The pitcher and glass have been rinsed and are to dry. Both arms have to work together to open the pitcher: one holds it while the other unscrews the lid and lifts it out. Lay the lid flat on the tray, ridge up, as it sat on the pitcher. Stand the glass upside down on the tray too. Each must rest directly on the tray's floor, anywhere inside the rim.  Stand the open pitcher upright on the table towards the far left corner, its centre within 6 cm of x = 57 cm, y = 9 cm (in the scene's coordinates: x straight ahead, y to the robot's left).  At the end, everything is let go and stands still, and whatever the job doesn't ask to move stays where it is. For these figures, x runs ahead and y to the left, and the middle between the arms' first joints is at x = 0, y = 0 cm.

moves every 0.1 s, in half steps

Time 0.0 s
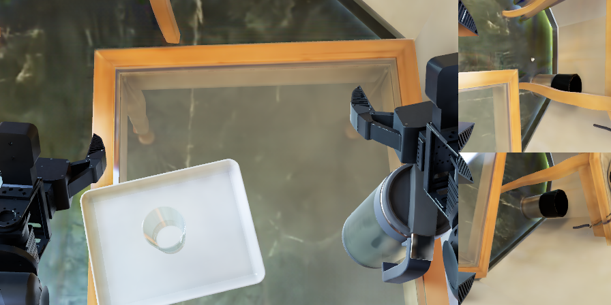C572 R559695338482558579598501522094e578656207 L445723331507559580600500491095e441658201

R502498496500502500500e500500496
R506496483498508502500e500498484
R511494465496514504500e499494470
R515490448494518505500e498492456
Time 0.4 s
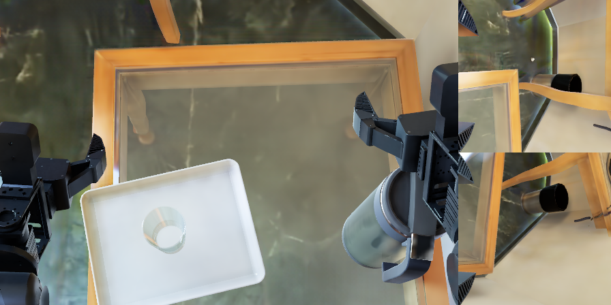C572 R561694333487559579599503514094e578656203 L445723331507559580600500491095e441658201

R517486432492522503500e499488446
R518482420490524501500e498484440
R515480410488522501500e498480436
R515476408488520499500e498476436
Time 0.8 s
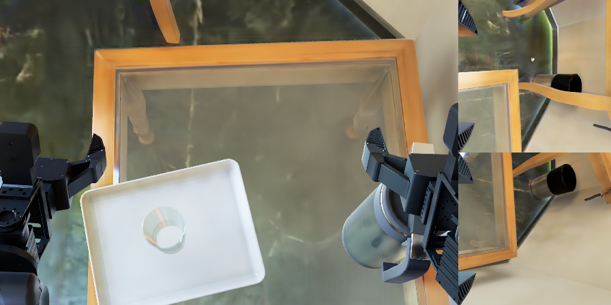C572 R564690316500565576600504497094e578652191 L445723331507559580600500491095e441658201

R513472408488518497500e498474438
R510470415490514497500e498474444
R507472427492510497500e499476452
R506478443492508497500e499482466
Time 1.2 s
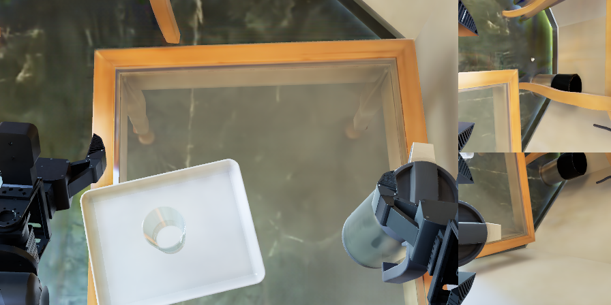C572 R566685300508571570599501487094e578648181 L445723331507559580600500491095e441658201

R503486466496504496500e498490480
R503494488e499494490
R498500496
hold
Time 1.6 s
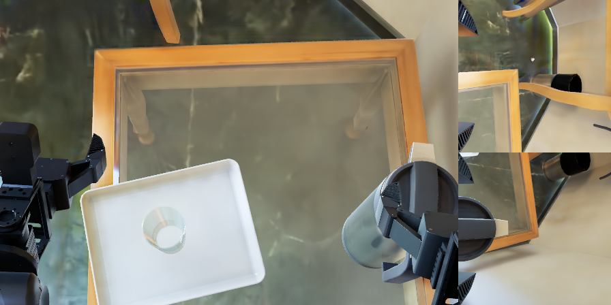C572 R567683297510572569599499486094e577646179 L445723331507559580600500491095e441658201

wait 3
R502522500498500502500e497496492
R506562497e496488478
R505576491e497482472
R497546486e500488482
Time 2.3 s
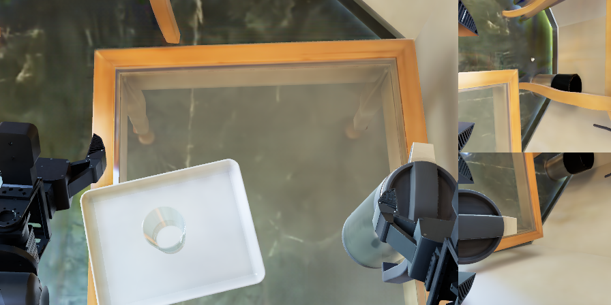C572 R568693297510572569599500486094e577645176 L445723331507559580600500491095e441658201

R497514494
hold
hold
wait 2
R500500500502498500460
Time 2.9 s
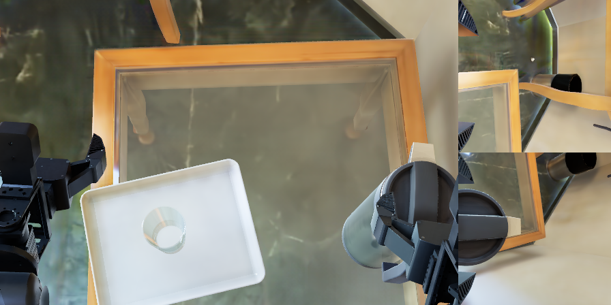C572 R568694297510572569599500486092e577645176 L445723331507559580600500491095e441658201

R500500500502498500460
R500502496500500498460
R500500498500500498460
R500500500500500500460
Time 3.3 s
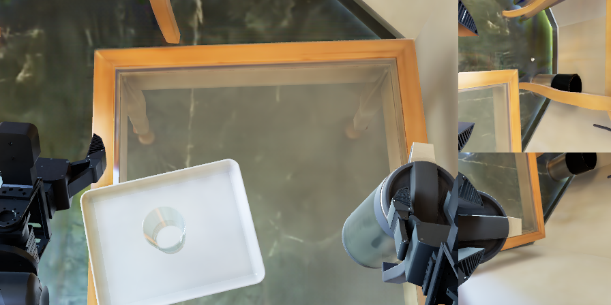C572 R567694296510572569599500486041e577644176 L445723331507559580600500491095e441658201

R500498502500500500460
R500498502500500500465
R500498502500500500470
R500498502500500500470
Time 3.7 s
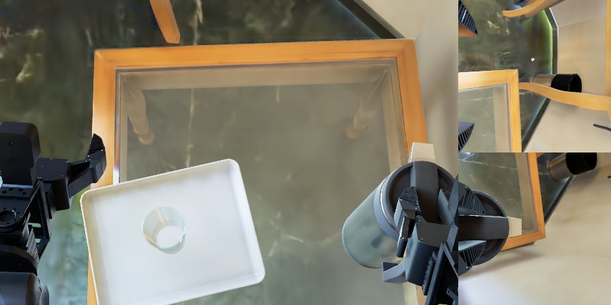C572 R567694296510572569599500486030e577644176 L445723331507559580600500491095e441658201

R500500500500500500470
R500500500
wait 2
R500500500
R495494509502496500490e499506508
R481482530502488498490e495520531
R469466551502480498490e488538560
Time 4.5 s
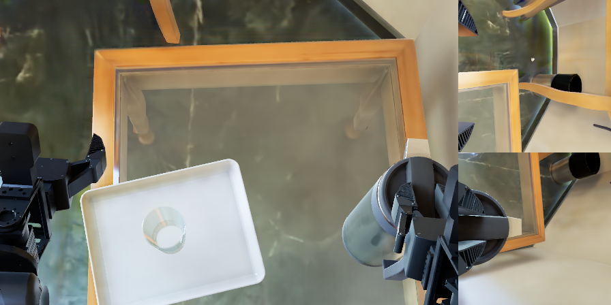C572 R566694299507573568600498493030e577647180 L445723331507559580600500491095e441658201

R464452562504478498490e486542576
R470444561506482497490e487536574
R483446550508488499490e491524555
R495462531508496499490e496510524
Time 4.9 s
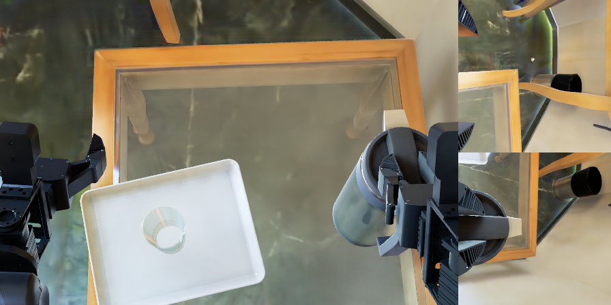C572 R561688306499574568600497504030e575653191 L445723331507559580600500491095e441658201

R499478514506500501490
R501484510
R499484510
R499484510
R499484510
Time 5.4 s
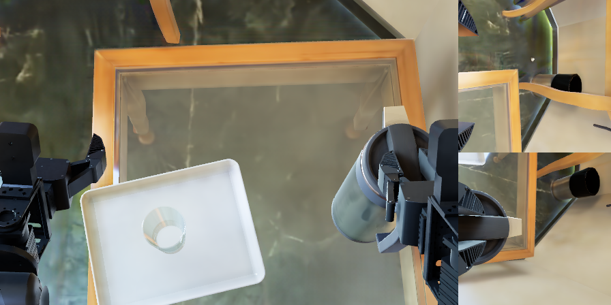C572 R560688307499573568600497504030e574653192 L445723331507559580600500491095e441658201

R499486508
R500490504
R500494504
R500496502
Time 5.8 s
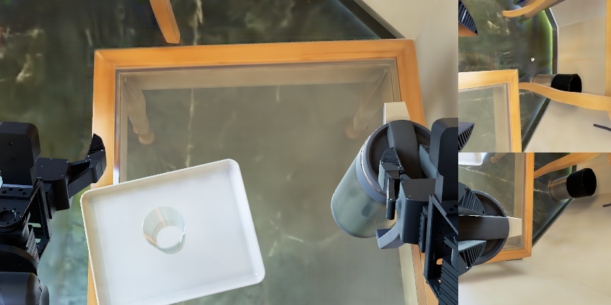C572 R560686307499572569600497504030e574653192 L445723331507559580600500491095e441658201

hold
R493500509500498500490e501502508
R473508529500492502490e497510530
R443516554501482506490e490518557
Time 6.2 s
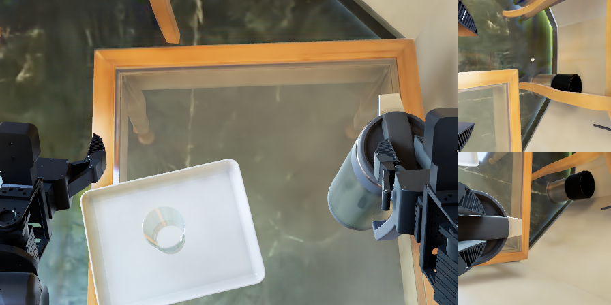C572 R557687312496572570600498508030e574655197 L445723331507559580600500491095e441658201

R415518575499474508490e486522584
R398514589499468508490e483520608
R391504597499466506490e480514621
R393494597498466500490e477504629
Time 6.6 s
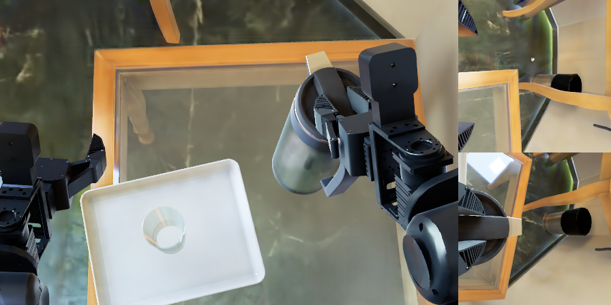C572 R538689330478572566595503530030e570658218 L445723331507559580600500491095e441658201

R399484591500466496490e479492627
R414476581499468494490e481484614
R432476567499474492490e482478598
R455480549499482492490e485480574
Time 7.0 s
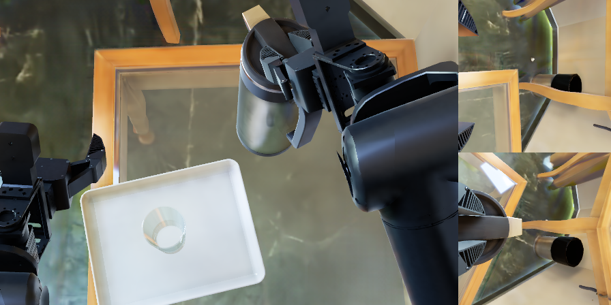C572 R522684345467573560587499549030e567655239 L445723331507559580600500491095e441658201

R475488529499490494490e492486545
R489496511e496494519
hold
hold
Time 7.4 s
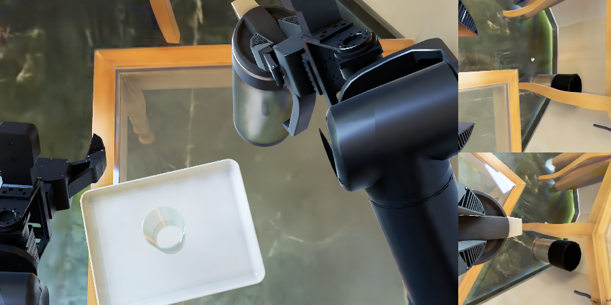C572 R520683348467574559586498551030e566653244 L445723331507559580600500491095e441658201

hold
hold
R488502505500496502490e499498506
R457504516502484504490e496494517
R416508528505470506490e491486533
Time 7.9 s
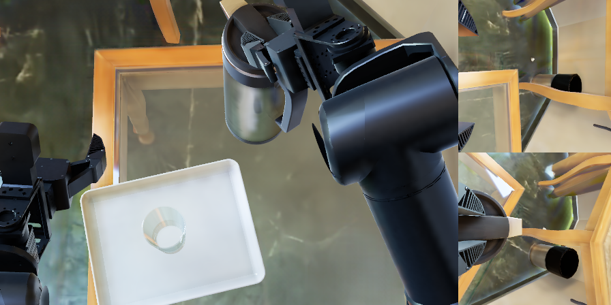C572 R514684350461573557582499558030e565652246 L445723331507559580600500491095e441658201

R387512531505456508490e486480546
R377518520503448506490e485474552
R386528505500446502490e483472554
R407536493500446496490e485470550
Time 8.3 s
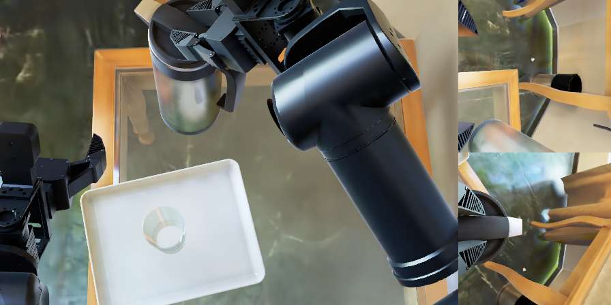C572 R490688353440570539554500584030e563648256 L445723331507559580600500491095e441658201

R432538485497450494490e488472543
R456532482497462494490e489476535
R479522488498478496490e494486521
R492508497498492498490e497494508
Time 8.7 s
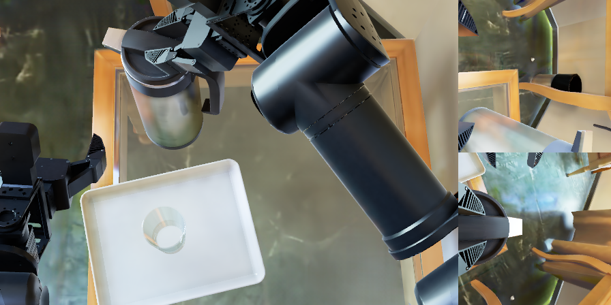C572 R481694350435572523532500595030e561644262 L445723331507559580600500491095e441658201

hold
hold
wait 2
R500500498500500500540 L505500487498502500500
R500500498500500500540 L512502475
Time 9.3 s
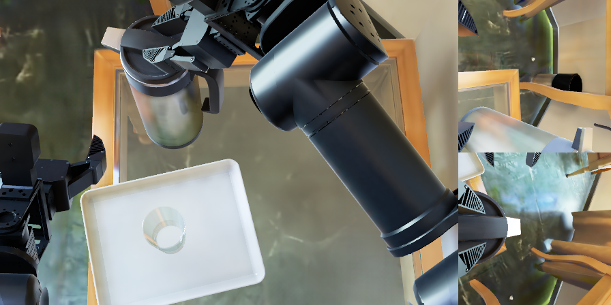C572 R480692350434572523532499595043e561643263 L445723330508559580600500491095e441657199

R502504498498500500540 L525504447494506501500
R511522493496502498540e527494511 L535506426490510503500e455480448
R509516493498502498528e532490515 L541506407488512503500e442472440
R510508499500500496518 L548506395488516503500
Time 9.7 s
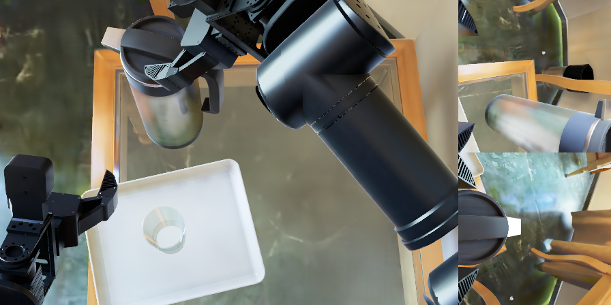C572 R481693350434572522532500595090e564642264 L452724315512564576599501484095e434654190

R500502498500500498507 L557510390486516501500
R504504502 L553510392486514503500
R504504502e526486517 L561516405488512503500
Re528486519 L568526413490512501500e488478465
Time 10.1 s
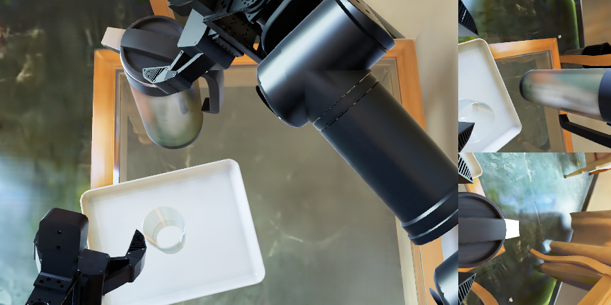C572 R481693350434572523533500595094e565641266 L463727295517571568597501475095e433649178

R506502501 L569532431492510501500e494488481
R498502496 L567534443492508501500
R498502496 L552528461494504501500
R500504496e520488514 L536520474
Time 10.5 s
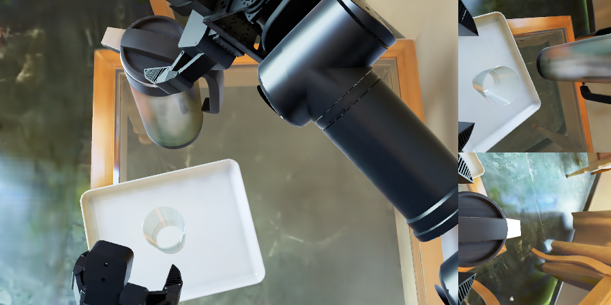C572 R480693349434572522532500595094e566640267 L475732285519574565596500471095e433648176

R502500502e520488514 L517510488e494500505
R506500503 L505504493e488500505
R498500498
R498502498
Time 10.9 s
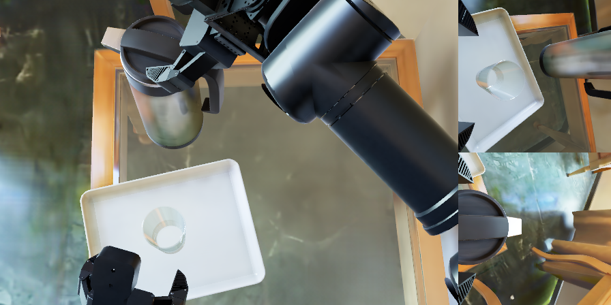C572 R481693350435572523532499595094e568639268 L476733284519574564596500471095e432647176

hold
hold
hold
hold
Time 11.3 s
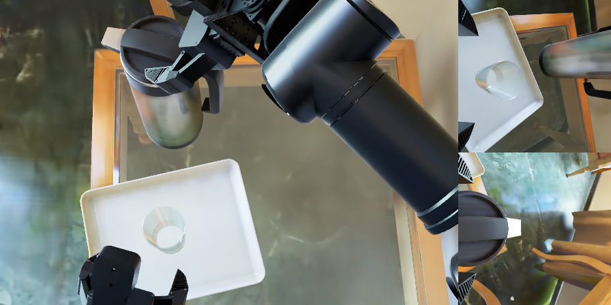C572 R481693350435572523532500595094e568639268 L476733284519574564596500471095e432647176

hold
R493494493497502510500e503506492
R476474476485512532500e503524472
R470456465475522551500e503542445
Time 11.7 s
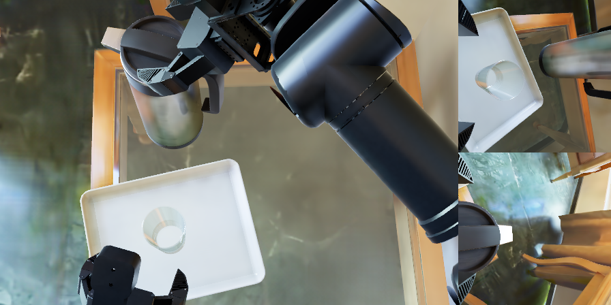C572 R477689347425563522537512592094e569642264 L476733284519574564596500471095e432647176

R483440470472530559500e503550429
R506444483475530555500e505544429
R518462494483522536500e505528451
R512486499493510515500e502512478
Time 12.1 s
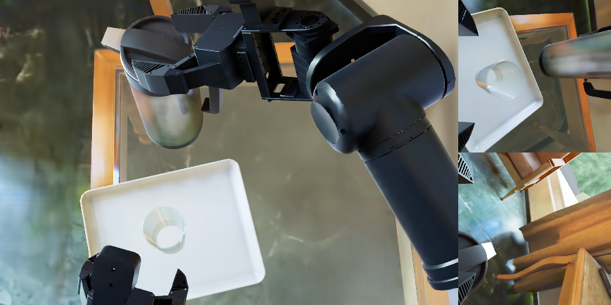C572 R478680344413541528544537582094e570649253 L476733284519574564596500471095e432647176

R502494500
hold
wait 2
R499502494496500502500e500502496
R496506478491502509500e500510482
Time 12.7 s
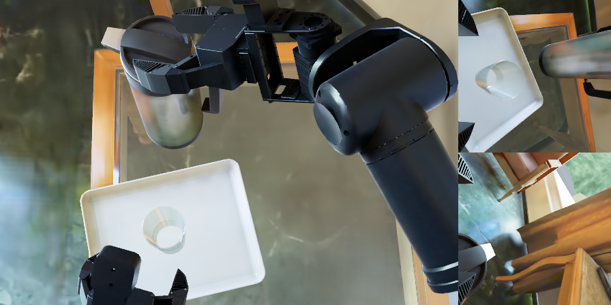C572 R478680343412539528543540581094e570650251 L476733284519574564596500471095e432647176

R492512457482506520500e502518462
R492518439475510529500e504526441
R497520428467512535500e507528425
R506518421462516540500e505526411
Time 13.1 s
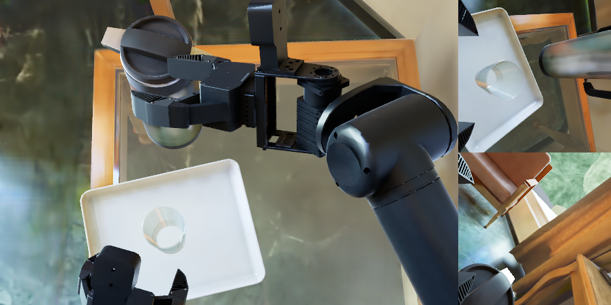C572 R476682330407524528537564567094e571655239 L476733284519574564596500471095e432647176

R518516422460522540500e508524399
R531516425456526543500e509518391
R541514432456528541500e507510389
R554516438456528539500e507500391
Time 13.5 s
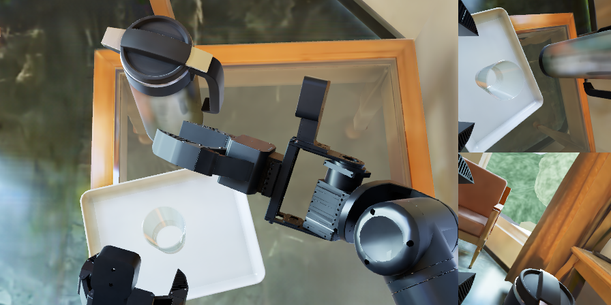C572 R482683315409505541522590537094e573658218 L476733284519574564596500471095e432647176

R563514443457530536500e508492395
R567520451461530530500e508486401
R564520455466526525500e505482413
R559518464472522519500e505482429
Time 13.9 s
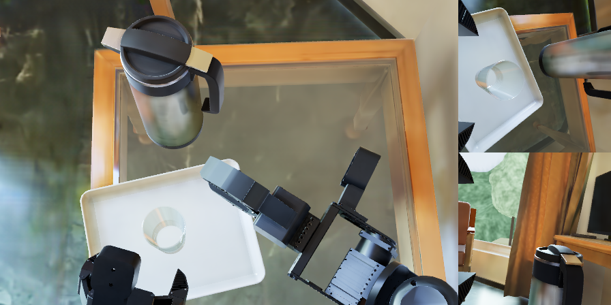C572 R495686306418499558505600509094e574655199 L476733284519574564596500471095e432647176

R546514473477518514500e505484447
R528508483487510509500e503490468
R511504493494504503500e501496488
hold
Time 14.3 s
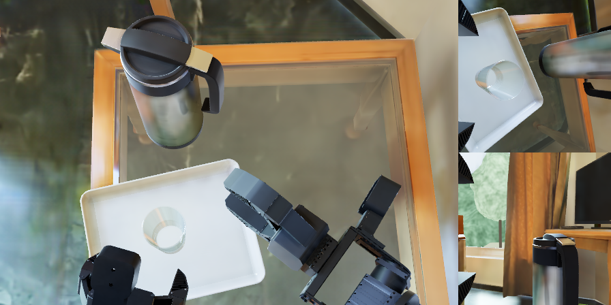C572 R500688303422500563500600500094e575653193 L476733284519574564596500471095e432647176

hold
hold
hold
L503508508
L505516514500502500500
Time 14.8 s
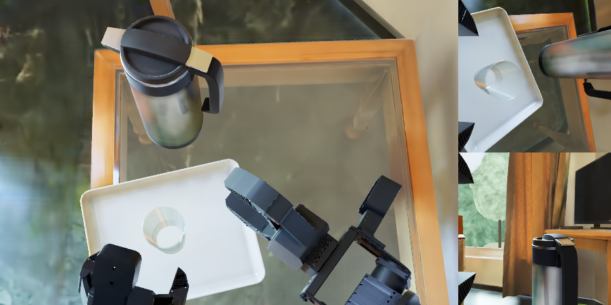C572 R500688303423500563500600500094e575653193 L476734285519574564596500471095e433648178

L511532527
L514546539
L515550545
L514550543e506524562
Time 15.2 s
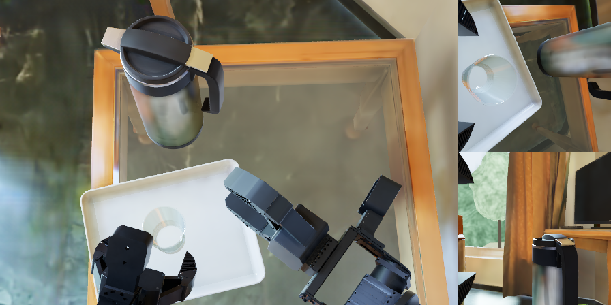C572 R500688303423500563500600500094e575653193 L479743293520574564596500471095e436653186

L512540535e499518554
L507532529
L506522518
L507514509
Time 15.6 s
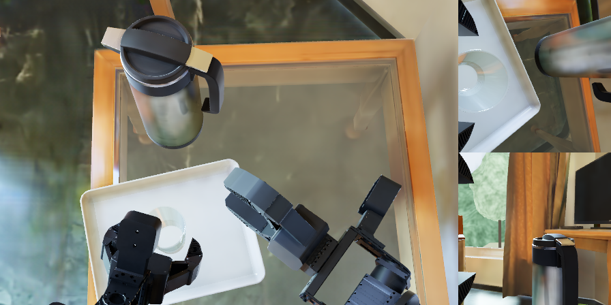C572 R500688303422500563500600500094e575653193 L480748298520574564596500470095e437655194

L502508504e491502515
L502504502e489500511
hold
hold
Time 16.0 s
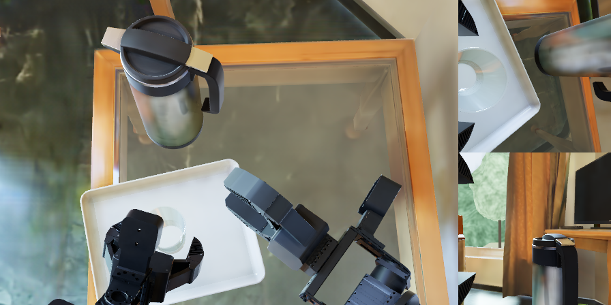C572 R500688303422500563500600500094e575653193 L481749298520574564595500470095e436656195

hold
hold
L500500498498500500460
L500500500500500500460
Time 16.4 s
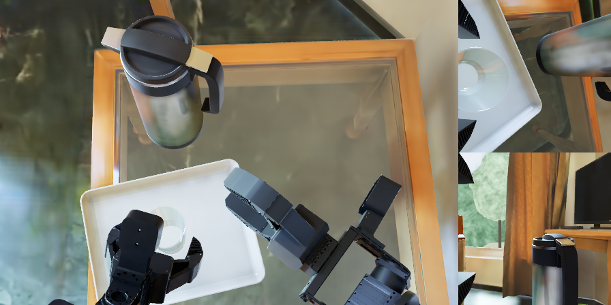C572 R500688303422500563500600500094e575653193 L481749298520574564595500470082e436656195

L500498502500500500460
L498500500500500500460
L498502498500500500460
L500502498500500500460
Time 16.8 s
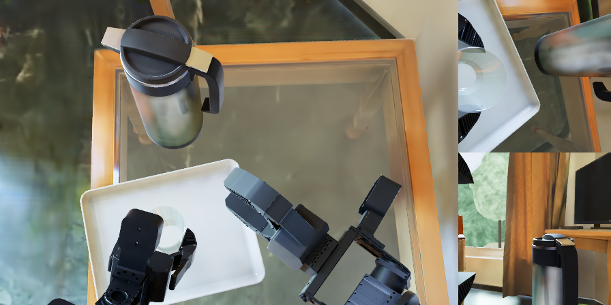C572 R500688303422500563500600500094e575653193 L481749298520574564595500470064e436656195

L500502498500500500460
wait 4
L500490498
L500480498
L498456502500500498490
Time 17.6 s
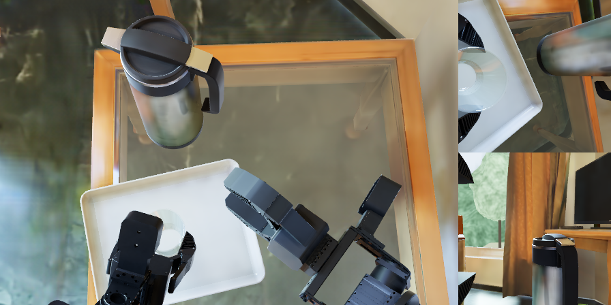C572 R500688303422500563500600500094e575653193 L480747297520575563595500470064e435655194

L501434510499498494490
L497422512498496482490
L495420511497494472490e464484483
L483426512494490462490e464484483
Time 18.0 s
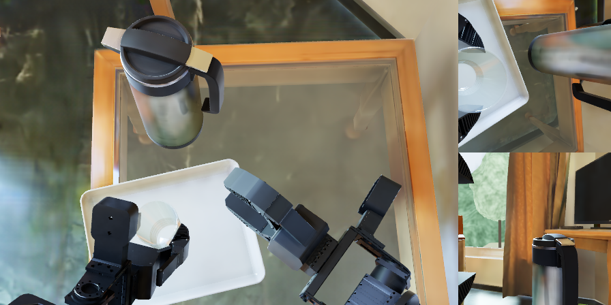C572 R500688303422500563500600500094e575653193 L480734297530574561595484473064e429653190

L483430512491488455490
L477432512491486451490
L477434512491486449490
L475436513493486450490
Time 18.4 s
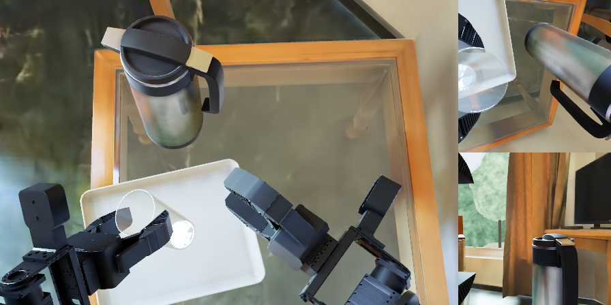C572 R500688303422500563500600500094e575653193 L477721298550564558584448484064e426650187

L475434513495486450490
L477436510495486448490
L477440508495486448490
L477438508495488448490
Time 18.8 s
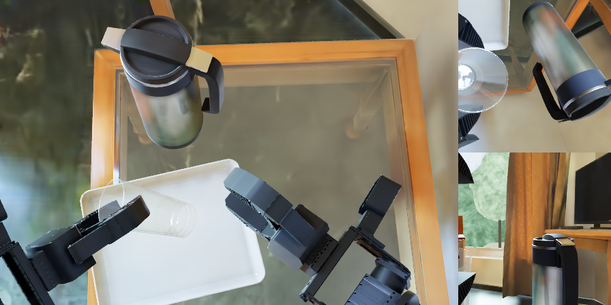C572 R500688303422500563500600500094e575653193 L474708299566544561559419494064e425649185

L477438508497488448490
L477438510499486448490
L479438510499486448490
L483440510499488452490
